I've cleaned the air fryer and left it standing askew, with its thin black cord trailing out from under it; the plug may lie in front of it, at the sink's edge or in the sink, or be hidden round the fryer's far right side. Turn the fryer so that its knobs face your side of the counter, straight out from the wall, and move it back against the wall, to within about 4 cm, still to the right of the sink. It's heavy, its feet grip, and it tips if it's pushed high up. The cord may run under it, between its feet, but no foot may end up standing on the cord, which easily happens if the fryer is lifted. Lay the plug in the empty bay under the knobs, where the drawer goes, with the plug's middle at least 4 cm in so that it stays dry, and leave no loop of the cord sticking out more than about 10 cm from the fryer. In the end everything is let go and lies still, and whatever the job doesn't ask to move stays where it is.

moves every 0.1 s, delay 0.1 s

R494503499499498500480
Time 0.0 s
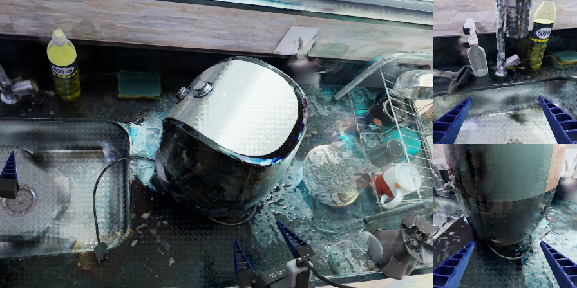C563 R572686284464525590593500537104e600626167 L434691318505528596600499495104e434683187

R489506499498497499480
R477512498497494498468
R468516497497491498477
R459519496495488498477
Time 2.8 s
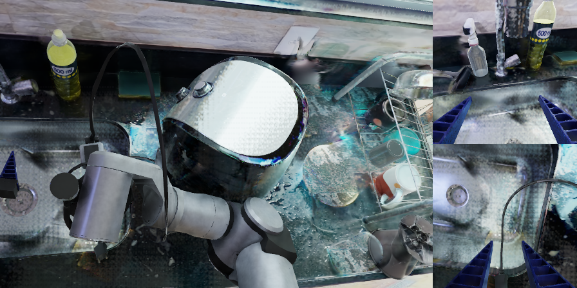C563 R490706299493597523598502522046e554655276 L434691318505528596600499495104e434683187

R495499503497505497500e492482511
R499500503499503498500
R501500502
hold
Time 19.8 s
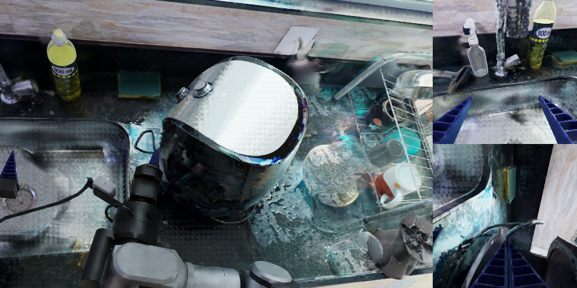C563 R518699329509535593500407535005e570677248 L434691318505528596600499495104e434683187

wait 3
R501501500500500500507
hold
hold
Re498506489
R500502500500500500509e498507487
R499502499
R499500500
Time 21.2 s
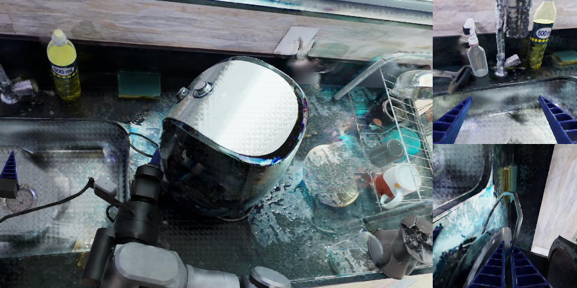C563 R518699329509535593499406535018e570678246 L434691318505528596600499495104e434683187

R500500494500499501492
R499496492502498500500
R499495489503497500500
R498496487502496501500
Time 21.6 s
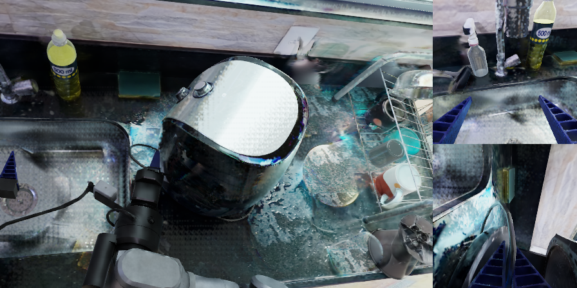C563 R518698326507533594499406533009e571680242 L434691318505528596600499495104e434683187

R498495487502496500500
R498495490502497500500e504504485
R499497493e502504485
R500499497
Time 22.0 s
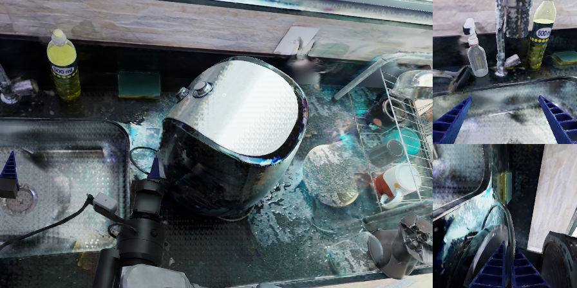C563 R518697321503531595499405531009e573680239 L434691318505528596600499495104e434683187

hold
hold
hold
R500499500501500500515
R500500500501500500515
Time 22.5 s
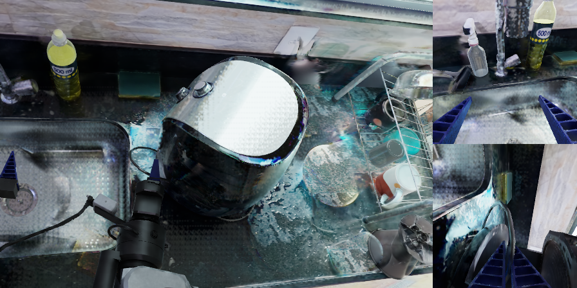C563 R518696321503530595499405530016e573680238 L434691318505528596600499495104e434683187

R500501500500500500509
hold
hold
hold
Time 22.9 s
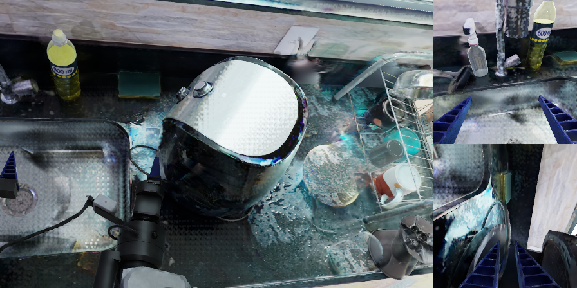C563 R518697321503530595499405530024e573681237 L434691318505528596600499495104e434683187

hold
R500499497
R500499495501499500500
R499498490501497500500
R499498487501497500500
R499497483502497501500
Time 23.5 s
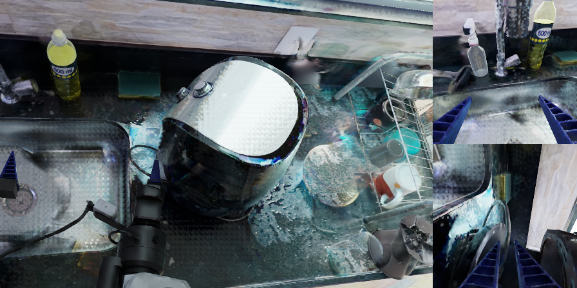C563 R517696318501529596498404529024e575680235 L434691318505528596600499495104e434683187

R499496481502496501500
R500498482502496501500
R499497484502497501500e508500486
R499499488e505500488
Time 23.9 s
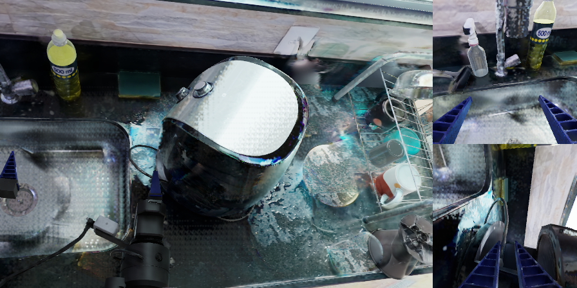C563 R517694311496525597498403525024e579680232 L434691318505528596600499495104e434683187

R500500492
R500499496
hold
hold
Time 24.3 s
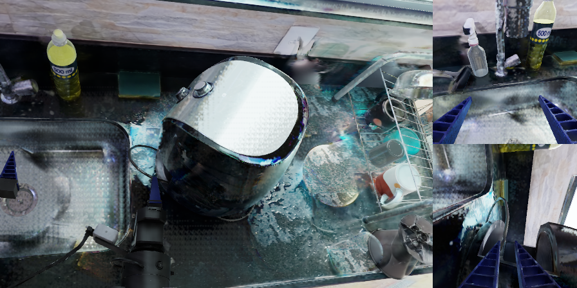C563 R517694309495526597498403526024e579680229 L434691318505528596600499495104e434683187

hold
R501500501500499499485
R501499503501499498485
R503499507501499497483
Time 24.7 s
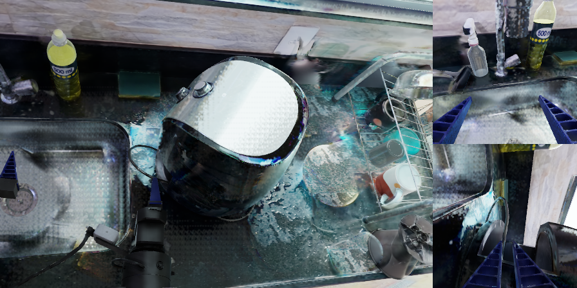C563 R517694309495525597497403525010e580680230 L434691318505528596600499495104e434683187

R504498510501498496491
R507498511502499496500
R509498511502499496500
R511499508501499496500
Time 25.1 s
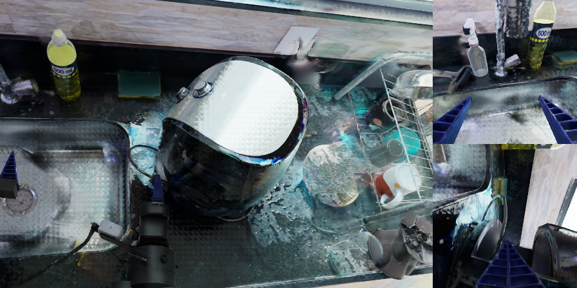C563 R520693313494524597491403523000e583678232 L434691318505528596600499495104e434683187

R512499505500499497500
R512499501
R513499499500499499500
R516500496500499499500
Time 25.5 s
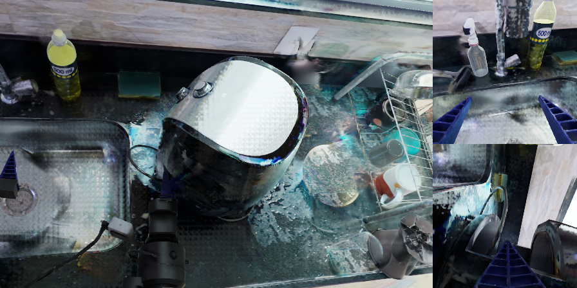C563 R523693314492524597488403523000e588675232 L434691318505528596600499495104e434683187

R521501494500500499500
R524501494501500499500
R524500494
R525500495500501498500
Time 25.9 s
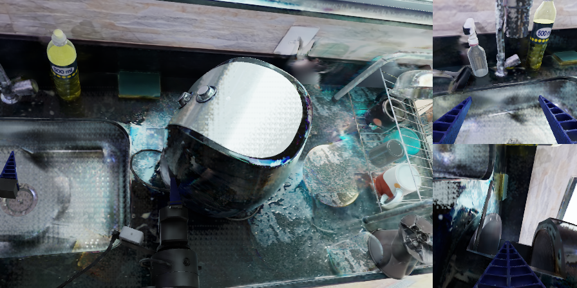C563 R529693310489524596488403522000e596671229 L434691318505528596600499495104e434683187

R525500494500500499500
R527499494501500499500
R528500494501500498500
R528500494500499498500
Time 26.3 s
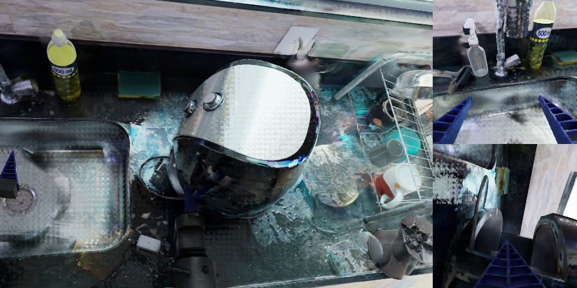C563 R537693307486524596488403522000e603665227 L434691318505528596600499495104e434683187

R529500494500499498500
R500500500500500500500
R500500500500500500500
R502499501
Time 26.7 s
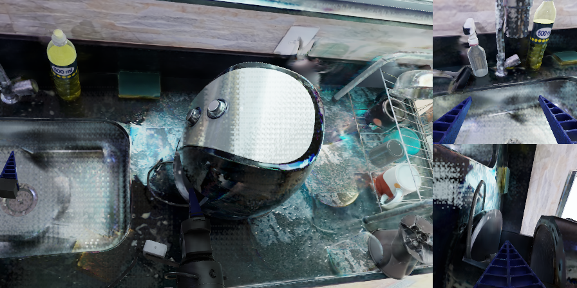C563 R538693306485524596488403522000e606662226 L434691318505528596600499495104e434683187

R497499501
R497499501e498502501
hold
hold
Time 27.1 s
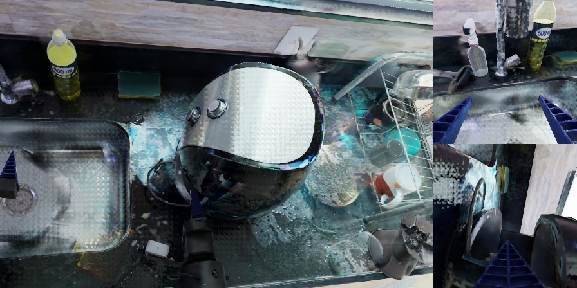C563 R538693306484524596488403522000e607662226 L434691318505528596600499495104e434683187

R500501501
R500503501
R500505501
R500506501
R503505500500499499500
R506504499
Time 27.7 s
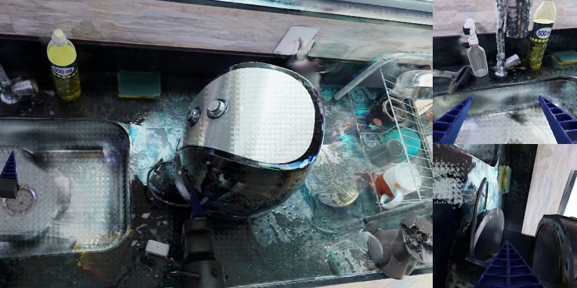C563 R538695306484524596488403522000e607661226 L434691318505528596600499495104e434683187

R511502498
R513502497500499499500
R516501496
R520501497
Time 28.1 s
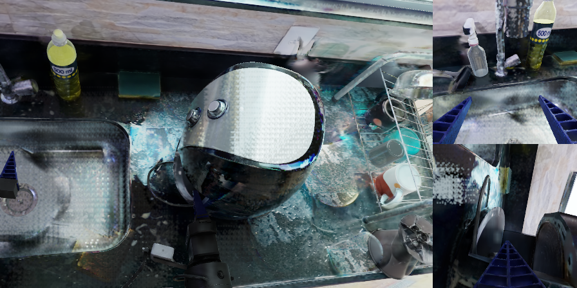C563 R541695305481524595487403522000e610657225 L434691318505528596600499495104e434683187

R521501498500500498500
R521501498
R524499498e512480499
R526499498
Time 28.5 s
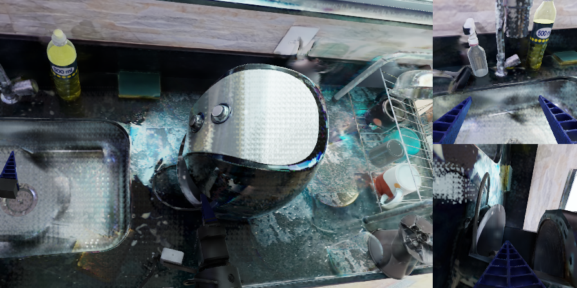C563 R547695303480524595486403522000e614652225 L434691318505528596600499495104e434683187

R517500500500501499500
R517500500
R519500499501500499500
R520500500
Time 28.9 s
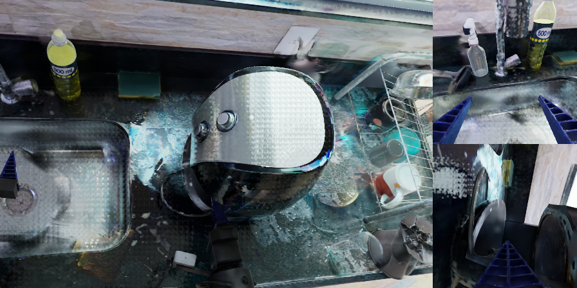C563 R552695302479524595487403522000e617646225 L434691318505528596600499495104e434683187

R519501500500500498500
R520501500
R520501500500500498500
R520501500501499498500
